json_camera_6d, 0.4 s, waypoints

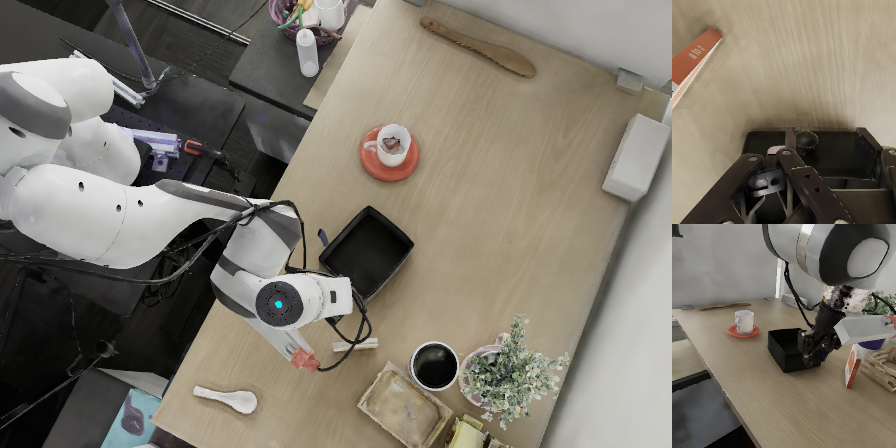R -30 143 1219, 16 7 98, -74 -65 17, 49. Camera 1292, -1 -26 -97
{"arm": {"position": [-0.030, 0.143, 1.219], "rotation": [-0.655, 0.754, 0.049, -0.739, -0.652, 0.169], "gripper": 0.049}}

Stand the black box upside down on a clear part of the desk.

{"arm": {"position": [-0.019, 0.144, 1.215], "rotation": [-0.641, 0.762, 0.092, -0.742, -0.646, 0.182], "gripper": 0.049}}
